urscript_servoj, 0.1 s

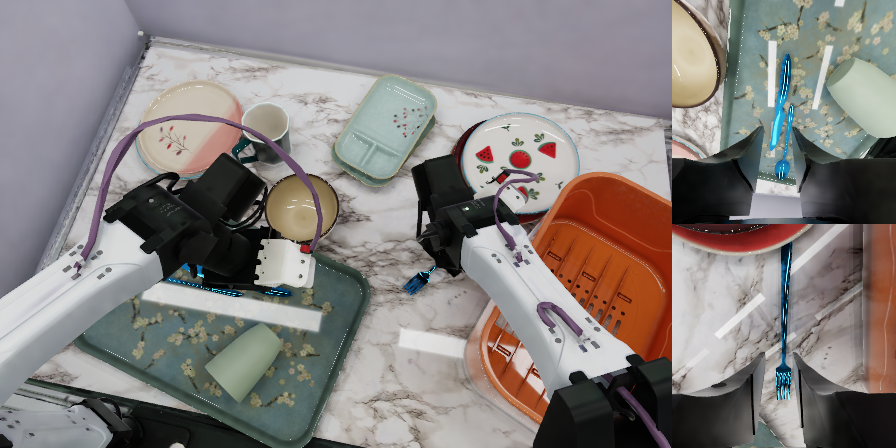R joints 27 118 90 -49 25 60, 398 -143 47, 37 -28 -89, -59 -81 1, 32. L joints -25 91 72 -58 16 59, 279 167 110, 7 -32 -95, -99 -10 -4, 33. Camera 141 -10 751, 35 8 -93, 21 -98 -1
servoj([0.4683, 2.0677, 1.5777, -0.8499, 0.4330, 1.0491]) # right
rq_move(163) # right
servoj([-0.4285, 1.5950, 1.2532, -1.0159, 0.2781, 1.0274]) # left
rq_move(158) # left

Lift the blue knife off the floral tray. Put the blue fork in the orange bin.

servoj([0.4619, 2.0694, 1.5724, -0.8488, 0.4344, 1.0619]) # right
rq_move(165) # right
servoj([-0.5121, 1.7494, 1.2407, -0.9797, 0.1923, 1.1121]) # left
rq_move(160) # left
